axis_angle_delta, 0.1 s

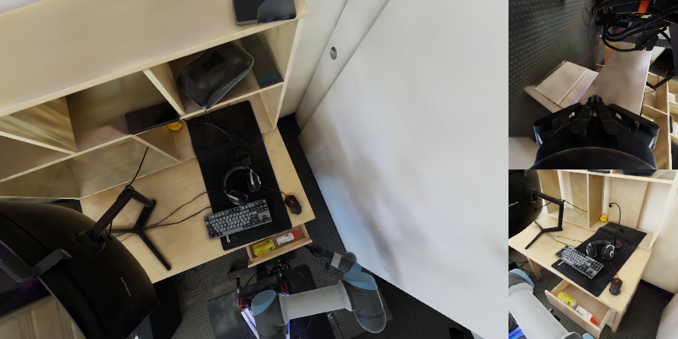R 247 -339 -138, 63 67 -38, 2 48 88, 1. Camera 605 -123 1178, 15 -5 -99, -33 -94 0

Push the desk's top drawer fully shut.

position: 2.6 0.9 -1.5; rotation: -0.01 -0.98 0.22 2.5; gripper: 0.0
